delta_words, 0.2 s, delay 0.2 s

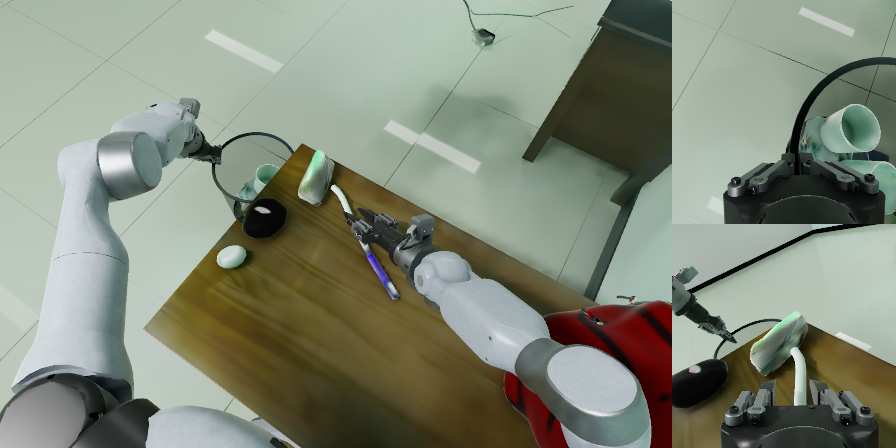R 40 928 510, -53 45 72, 85 33 42, 39. L -327 1054 738, 12 94 32, 99 -7 -16, 5. Camera 980, 0 89 46, 100 0 0

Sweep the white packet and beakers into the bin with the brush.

R right 71 up 75 near 8 tipaway 1 open 33 L right 0 tipaway 0 close 5
